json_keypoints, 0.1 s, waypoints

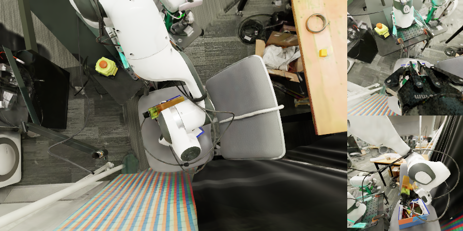R 381 -94 14, -61 16 -78, 33 94 -7, 21. Camera 508 -150 942, -7 6 -100, 65 76 0
{"arm": {"points": [454.1, -112.7, 107.7, 374.3, -112.8, 15.8, 387.8, -74.8, 12.9]}}

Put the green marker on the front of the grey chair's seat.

{"arm": {"points": [466.5, -153.9, 103.2, 394.2, -156.8, 7.0, 399.4, -137.3, 4.7]}}
